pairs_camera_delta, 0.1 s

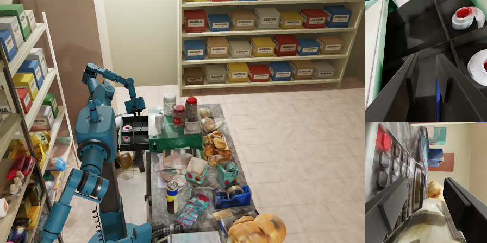R -108 563 1751, 86 -18 49, 12 -85 -52, 42. L -323 -12 2448, 23 96 -17, -92 27 30, 20. Camera 1530, 0 -81 -58

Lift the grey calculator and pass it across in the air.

R: position x=-1 y=+6 z=+5 rotation rx=+0.1 ry=+0.4 rz=+0.4 grip=-1 | L: position x=+0 y=+0 z=+0 grip=-1
